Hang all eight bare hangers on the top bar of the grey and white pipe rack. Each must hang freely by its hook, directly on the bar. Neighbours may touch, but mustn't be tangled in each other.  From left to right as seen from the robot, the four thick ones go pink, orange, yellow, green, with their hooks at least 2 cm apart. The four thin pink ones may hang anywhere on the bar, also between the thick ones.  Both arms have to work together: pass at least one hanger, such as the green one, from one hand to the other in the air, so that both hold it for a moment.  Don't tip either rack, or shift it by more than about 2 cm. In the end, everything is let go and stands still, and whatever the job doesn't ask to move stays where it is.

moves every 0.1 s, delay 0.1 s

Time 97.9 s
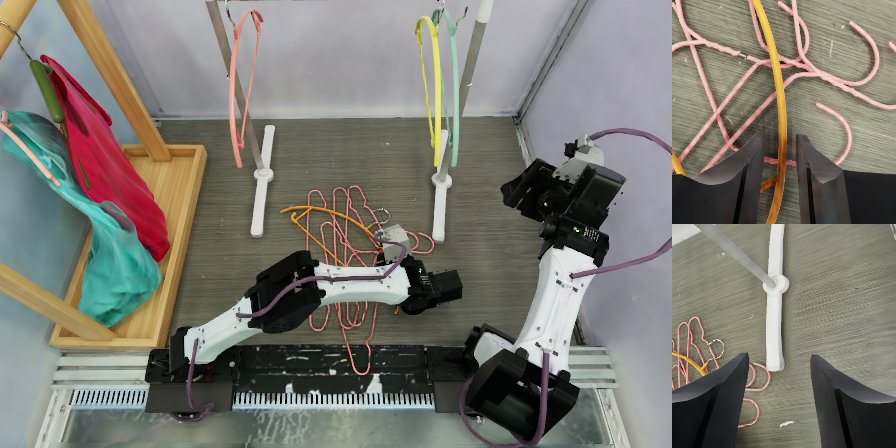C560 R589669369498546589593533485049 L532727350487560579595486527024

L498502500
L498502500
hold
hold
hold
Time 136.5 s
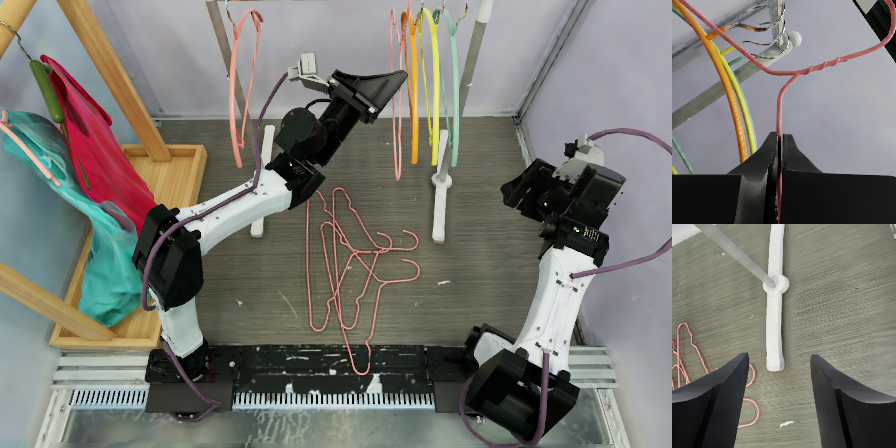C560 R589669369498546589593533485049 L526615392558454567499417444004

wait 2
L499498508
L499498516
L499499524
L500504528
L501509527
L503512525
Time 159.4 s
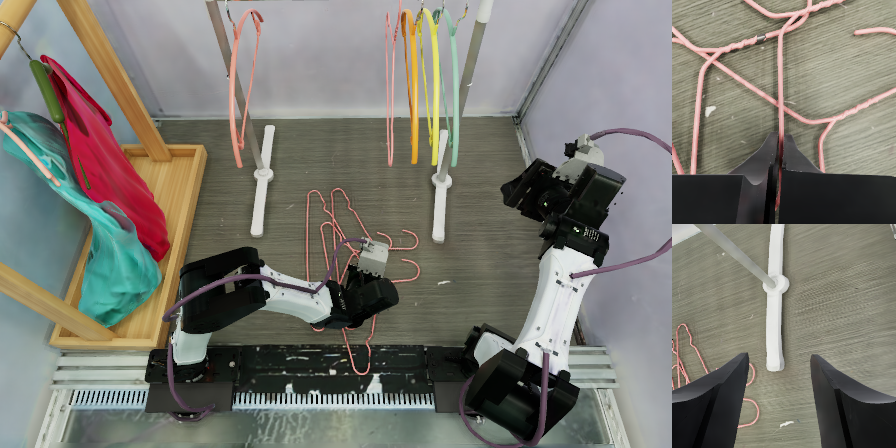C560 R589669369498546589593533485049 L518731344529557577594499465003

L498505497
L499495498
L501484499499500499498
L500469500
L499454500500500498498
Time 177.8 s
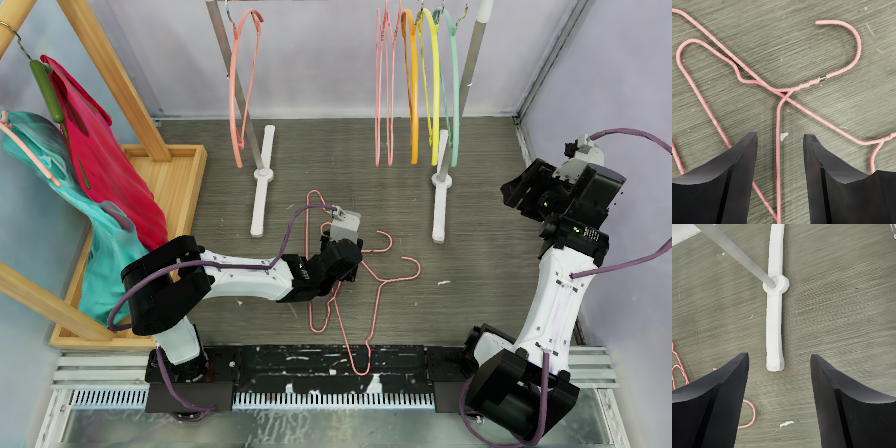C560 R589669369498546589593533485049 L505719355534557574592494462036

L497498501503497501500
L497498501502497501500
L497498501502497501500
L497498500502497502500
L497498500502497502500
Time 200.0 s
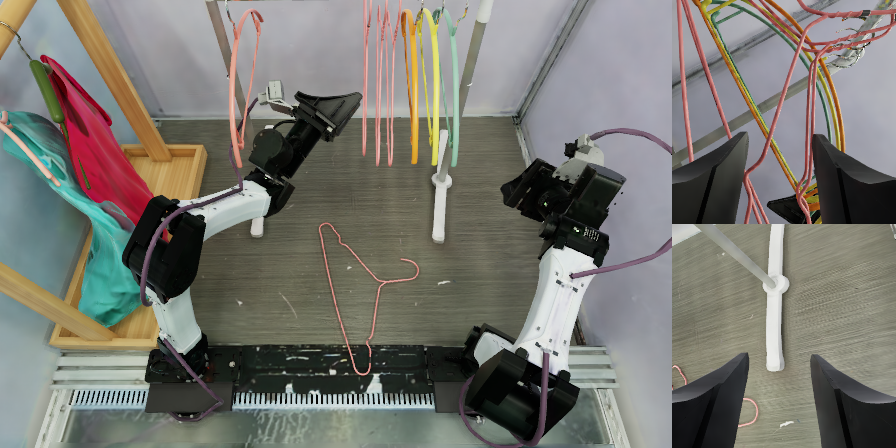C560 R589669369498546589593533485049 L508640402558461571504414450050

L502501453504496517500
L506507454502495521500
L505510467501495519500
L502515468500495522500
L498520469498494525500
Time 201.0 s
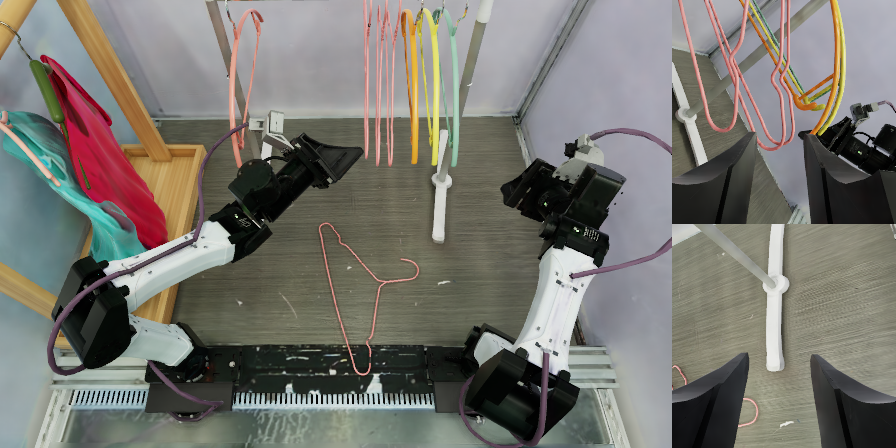C560 R589669369498546589593533485049 L507644373567487573538422451036

L497550479496495533500
L500559486496494533500
L500550493497494527500
L502548494498494525500
L504550495499493525500
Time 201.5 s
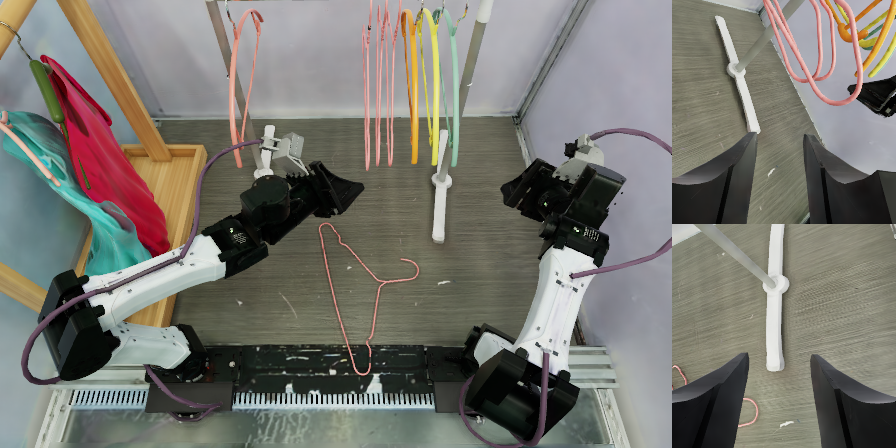C560 R589669369498546589593533485049 L507658364565511575562435456036

L506547494499493523500
L508547489500493523500
L506544486501492523500
L505539485502491522500
L505539482502491521500
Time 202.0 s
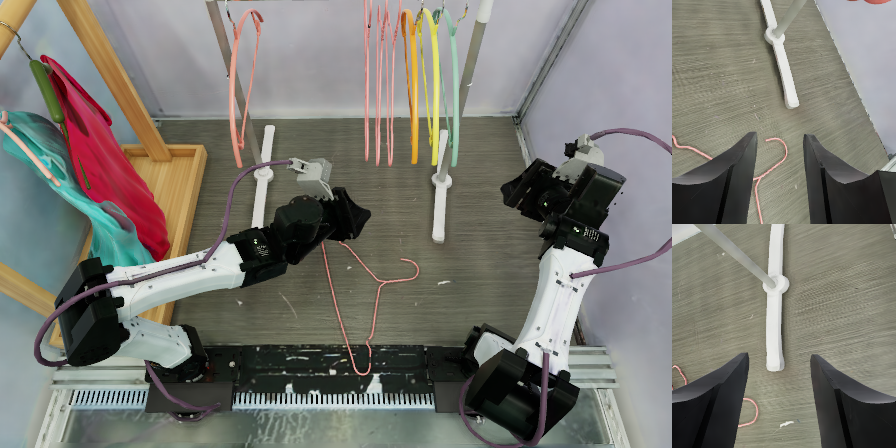C560 R589669369498546589593533485049 L512675358557529577578451461036

L504537481502490521500
L505534479503489520500
L502521486503491515500
L504516486504490513500
L505514486504489511500
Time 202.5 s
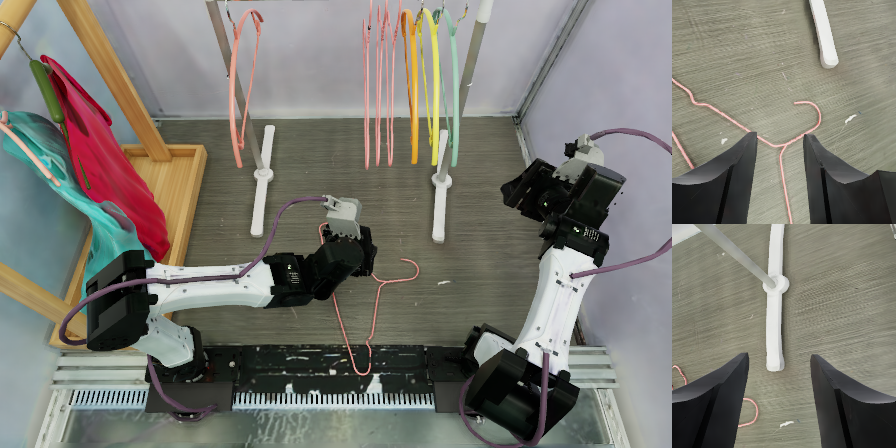C560 R589669369498546589593533485049 L515692347545542579589472464036

L509518480504488513500
L508517481503491511500
L505520482503490512500
L503521485504489511500
L507523483505489512500
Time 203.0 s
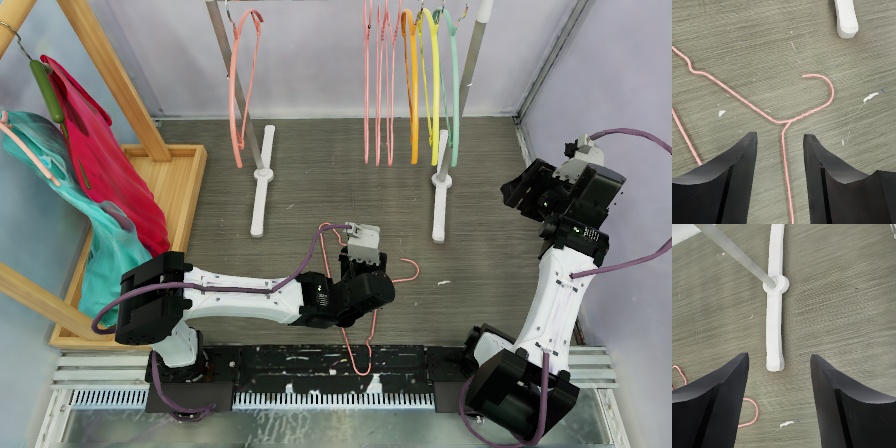C560 R589669369498546589593533485049 L519701339534547581594485470036

L505520483505491511500
L502518486505492510500
L499513492505492507500
L500510496506493506500
L500509496505494505500
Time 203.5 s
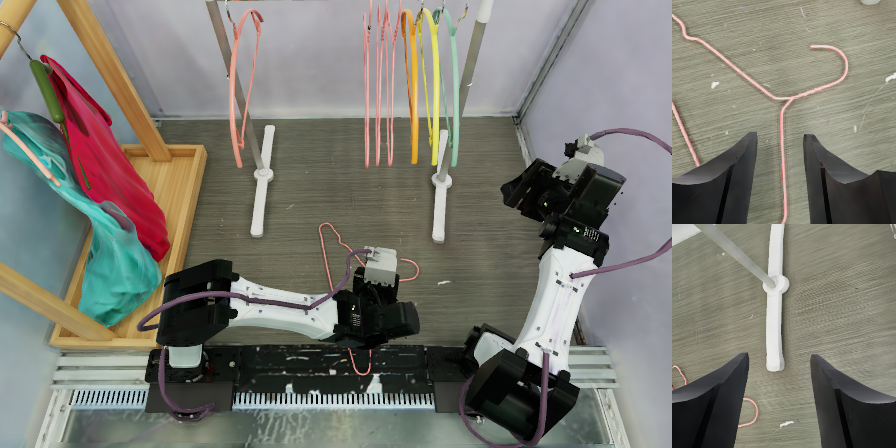C560 R589669369498546589593533485049 L522711333523550583597495476036

L500507497505496505500
L500504498505496504500
L501502500506497503500
L501501500506497503500
L501499500506498502500
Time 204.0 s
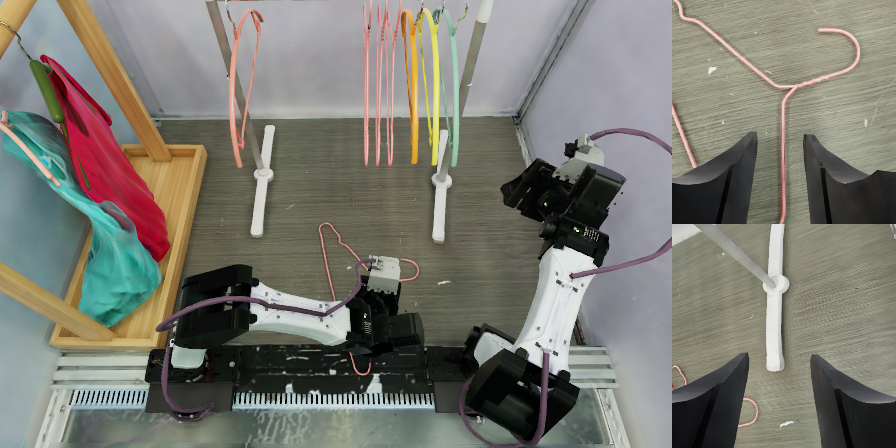C560 R589669369498546589593533485049 L522717331518552584598499479036

L501498501506498502500
L502498501506498502500
L501499502506498502500
L502499501506499502500
L502496501506499501500
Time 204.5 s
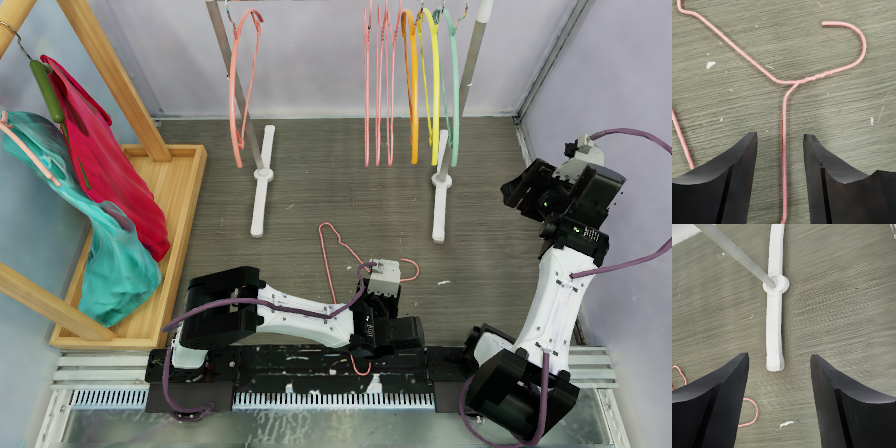C560 R589669369498546589593533485049 L522720331517552584598500480036

L502494501506499501500
L502494502506499501500
L501494502506499501500
L501494502506499501500
L501494502506499501500
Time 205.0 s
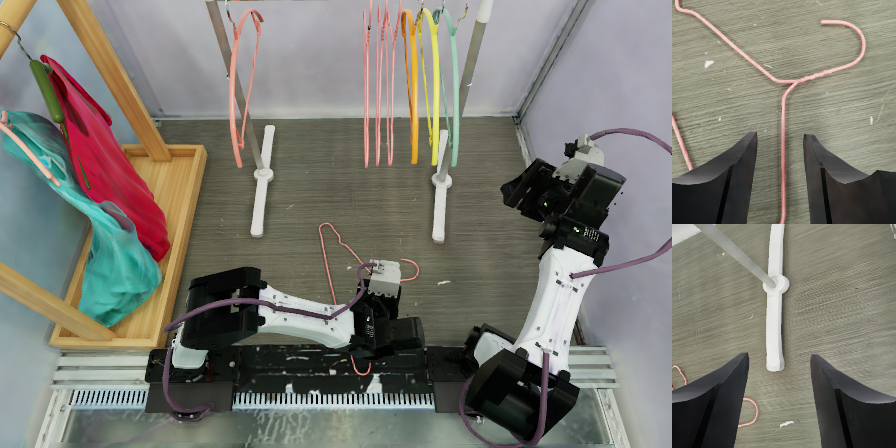C560 R589669369498546589593533485049 L522720331518552584598500480036

L500494502506499502500
L500495502506499502500
L500494502506499502500
L500494502506499502500
L500494502506499502500
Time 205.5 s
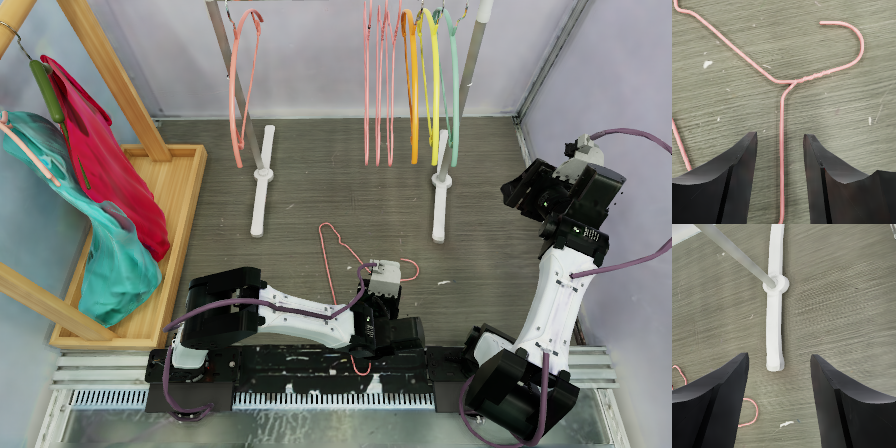C560 R589669369498546589593533485049 L522720331518551584598499480036

L500494502506499502500
L500494502506499502500
L500495502505499502500
L500496501504499501500
L500497502
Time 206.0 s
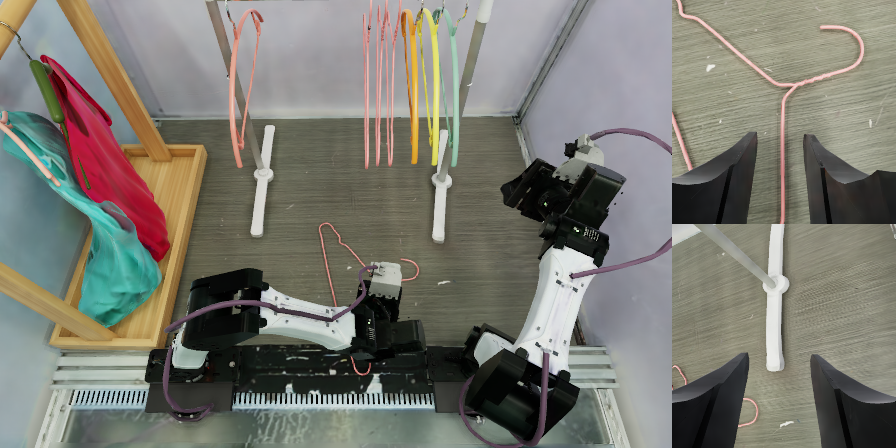C560 R589669369498546589593533485049 L522719331517549586598501480036

L499497501
L500498501
hold
hold
hold
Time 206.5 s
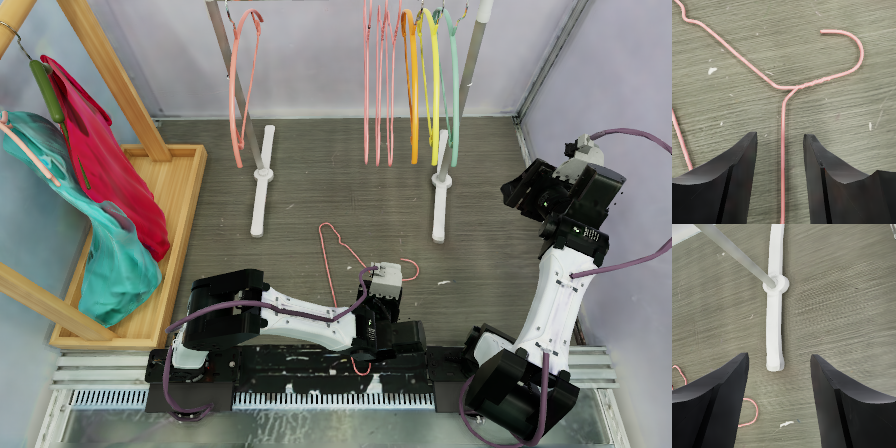C560 R589669369498546589593533485049 L522719331517547587598501480036

hold
hold
hold
hold
hold
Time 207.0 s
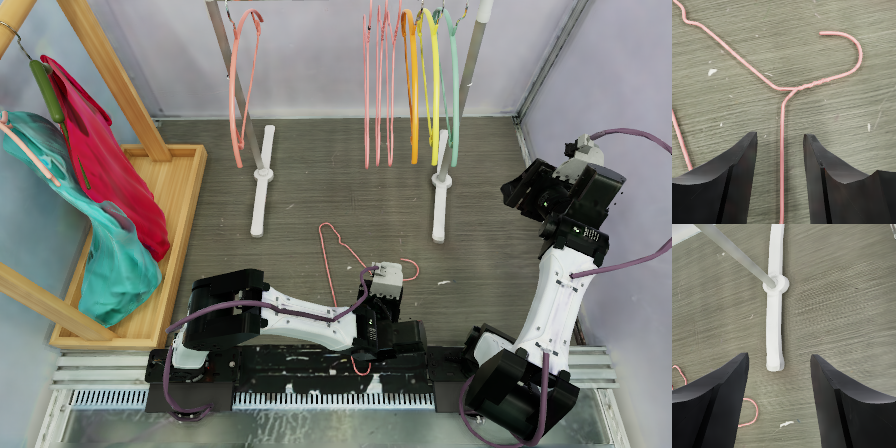C560 R589669369498546589593533485049 L522718331516547587598501481036

hold
hold
hold
hold
hold
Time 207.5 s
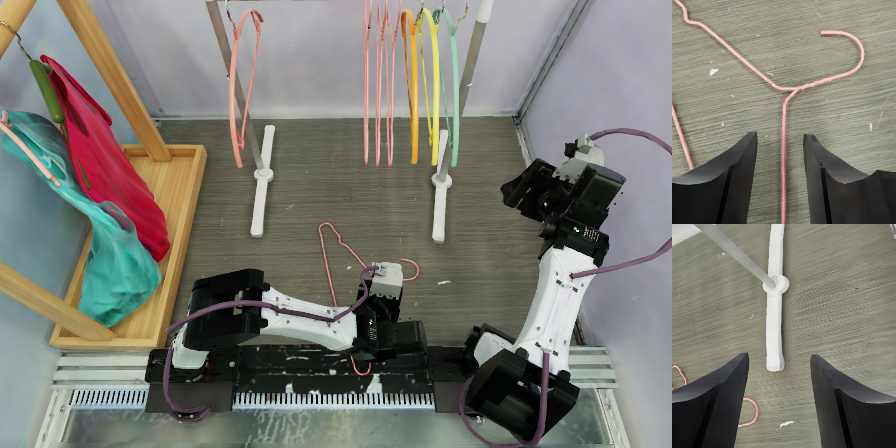C560 R589669369498546589593533485049 L522718331516547587598502481036

hold
hold
L500511500
L500520499
L500526499
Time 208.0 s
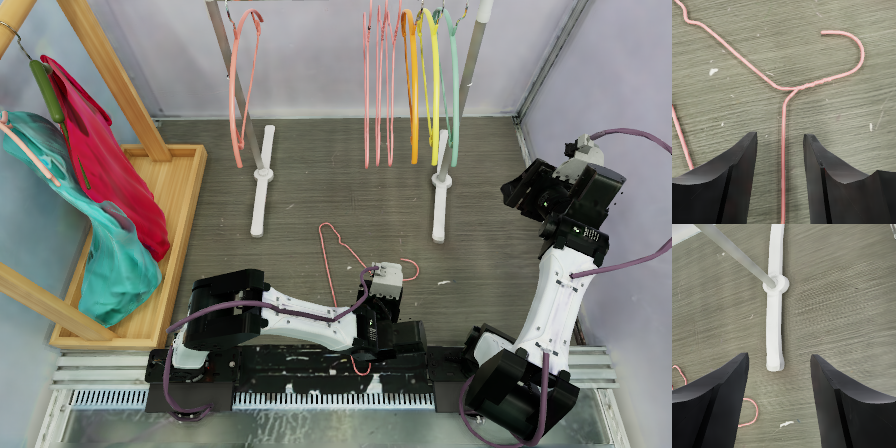C560 R589669369498546589593533485049 L522719331516547587598502481036

L499526499
L497524499
L497520500
L497518500
L496517500
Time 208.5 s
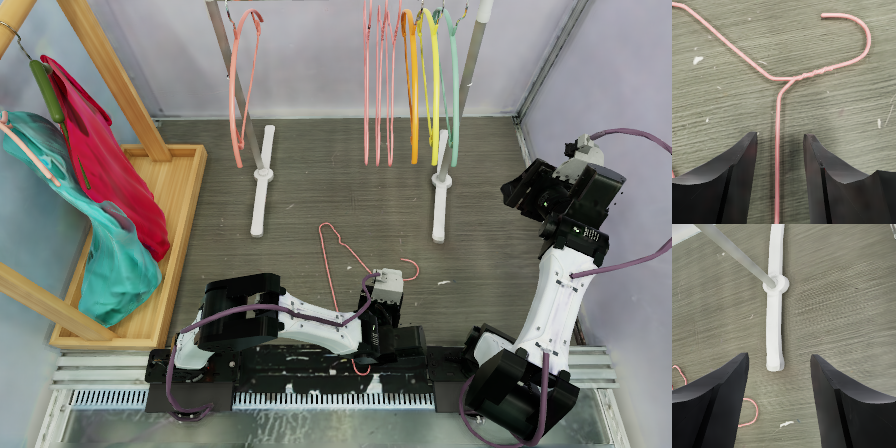C560 R589669369498546589593533485049 L523726331516547587598502481036

L495515500
L495515500
L494515500
L494515500
L493513500
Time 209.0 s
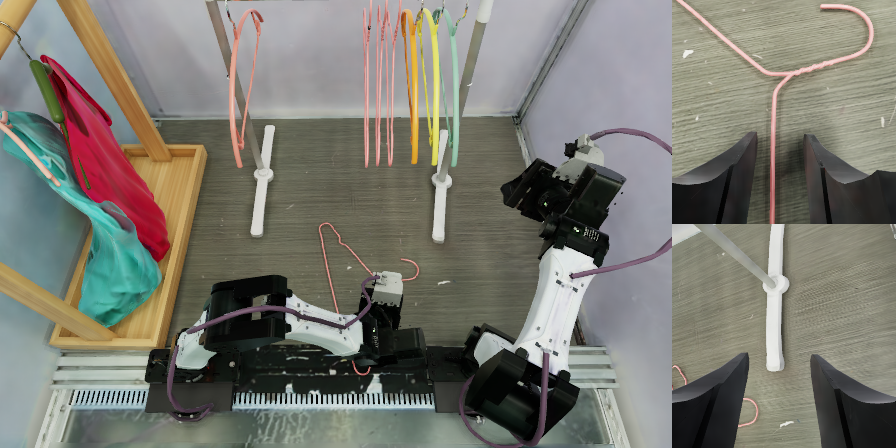C560 R589669369498546589593533485049 L524729331517547587598501481036

L494510500
L494507500
L494507500
L493507500
L493507500
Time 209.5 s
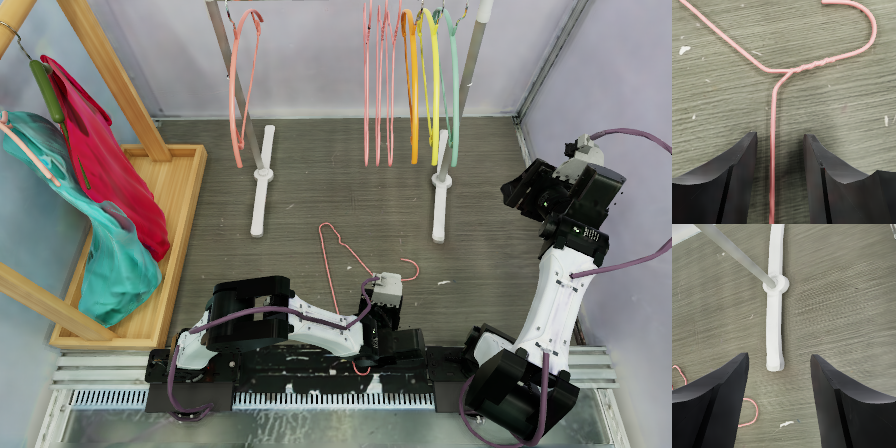C560 R589669369498546589593533485049 L524730331517547587598501481036

L493507500
L493507500
L493507500
L493507500
L493507500
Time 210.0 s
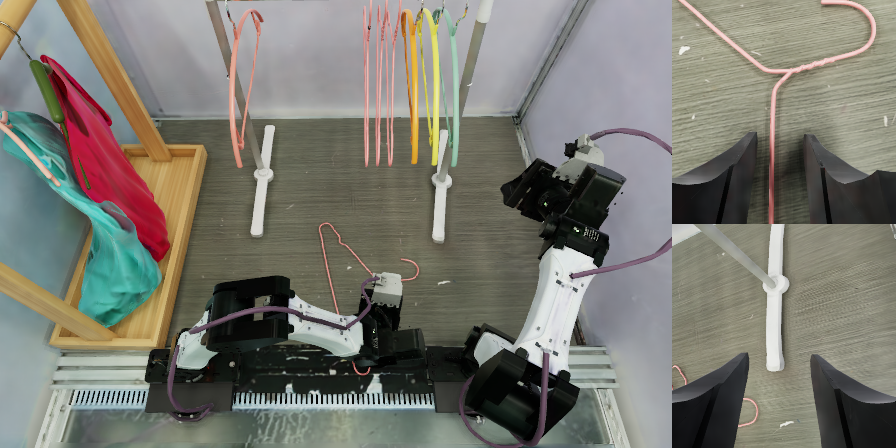C560 R589669369498546589593533485049 L524730331517547587598501481036

L494506500
L495506499
L495506499498501502500
L495506499497501503500
L496506499497501503500
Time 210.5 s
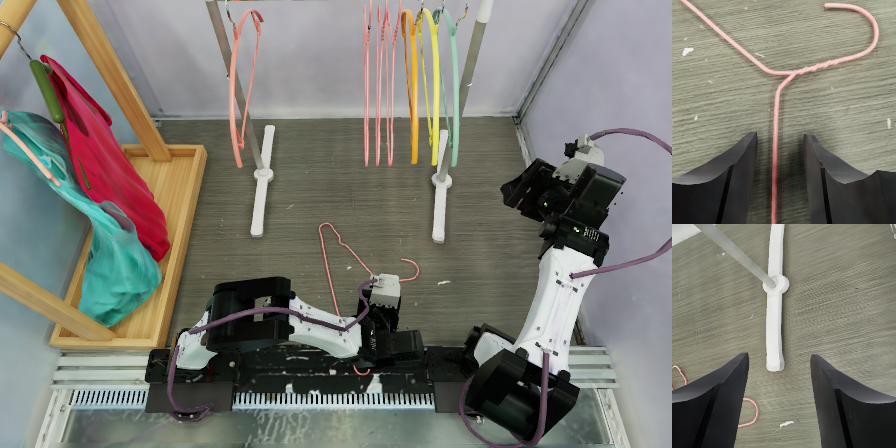C560 R589669369498546589593533485049 L523731331517545588598500481036

L496506498497501503500
L496506498497501503500
L496506498497501503500
L496506498497501503500
L496506498497501503500
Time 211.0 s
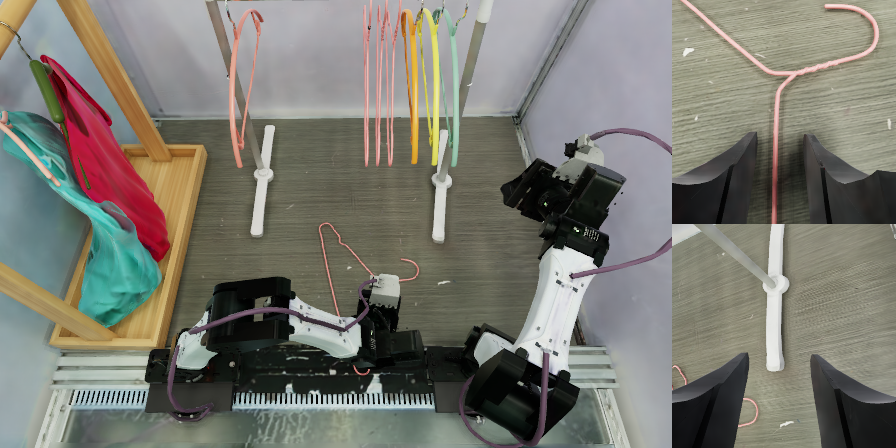C560 R589669369498546589593533485049 L523731331517544588598500481036

L496506498497501503500
L496506498497501503500
L496505498497501503464
L497505498497501502464
L498505498497501502476
L499505497497501502500
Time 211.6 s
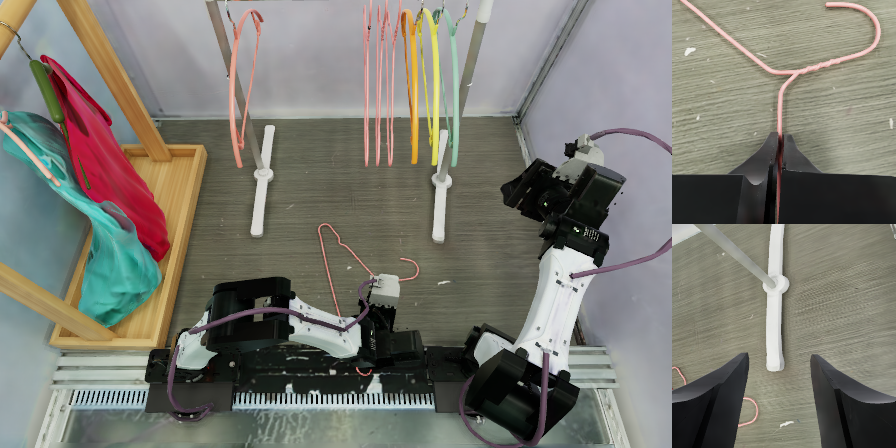C560 R589669369498546589593533485049 L523731331516544588598500482003

L499505497497501502500
L499505497497501502500
L501496498498501500498
L503486499500500499498
L503474499
L502462499
L502444501502501495498
L504427503504501489498
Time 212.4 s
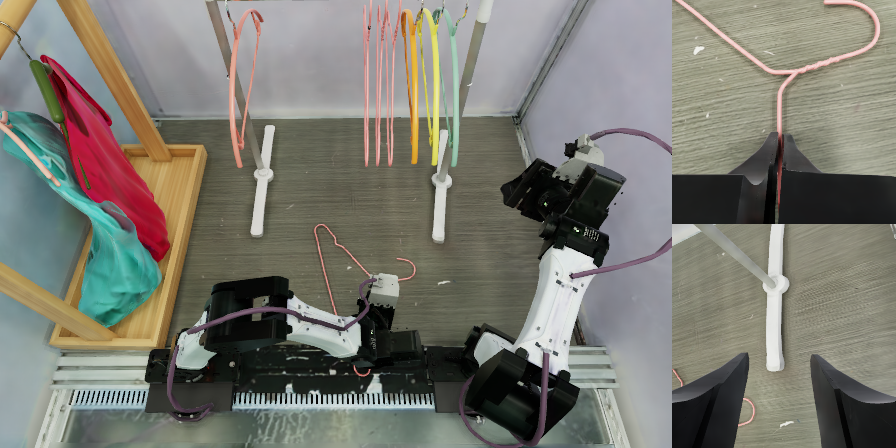C560 R589669369498546589593533485049 L521730331514546588598504482003

L505418506507502481498
L502418508509503478498
L498431508511502479498
L501440509511502479498
L507452509510500482498
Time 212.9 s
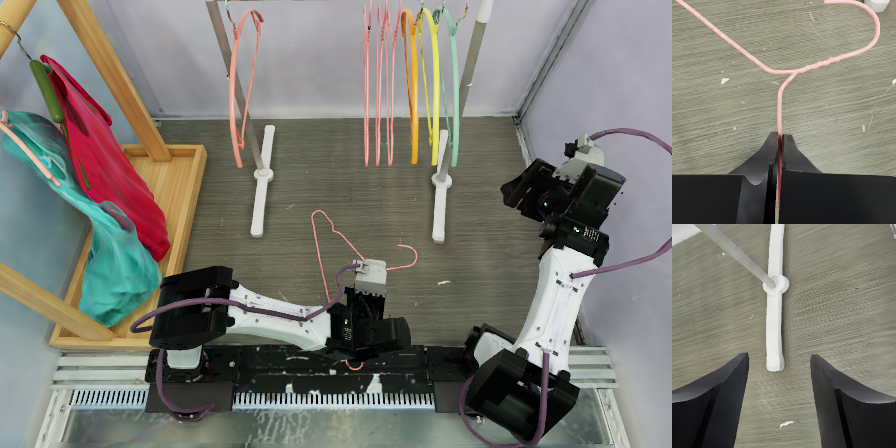C560 R589669369498546589593533485049 L518711331524542587597492477003

L508460508509498486498
L510465508508497488498
L508468508507496490498
L507469507507496490498
L506470507506496491498
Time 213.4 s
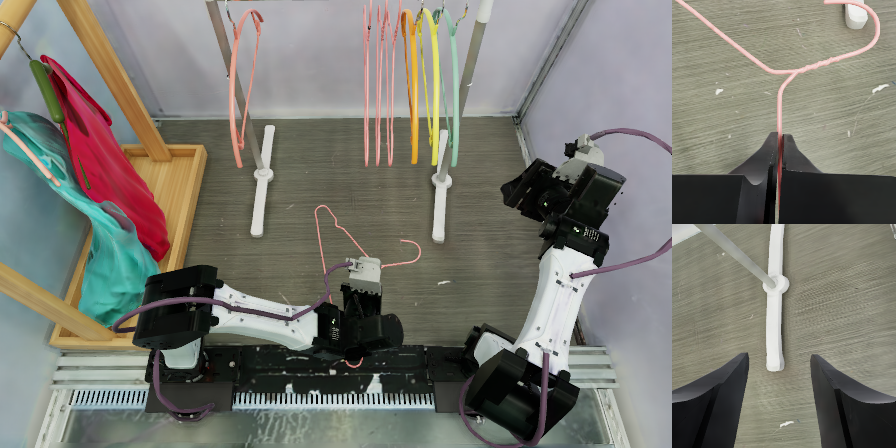C560 R589669369498546589593533485049 L519707331529538588596486474003

L506470507506496491498
L505471507506496491498
L506471507506496491498
L506471507506496491498
L505470507506496491498
L506471507506496491498
L505471507506496491498
L506471507506496491498
L506470507506496491498
L505470507506496491498
L505471507506496491498
L505471507506496491498
L506471507506496491498
L505471507506496491498
L505471507506496491498
L505471507506496491498
L506471507506496491498
L506471507506496491498
L505472506506497491498
L505473506505497492498
L505474505505497492498
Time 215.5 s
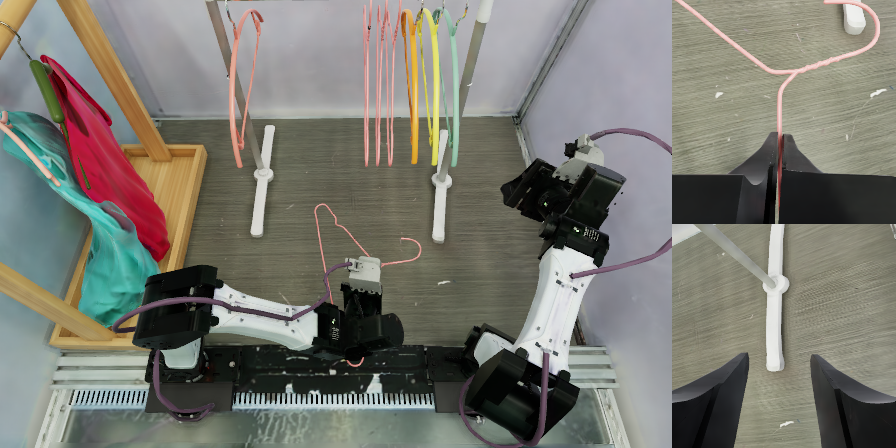C560 R589669369498546589593533485049 L519706332529537589596485475003

L504476505505497493498
L504477505505497493498
L504477505504497493498
L504477505504497493498
L503478504504497493498
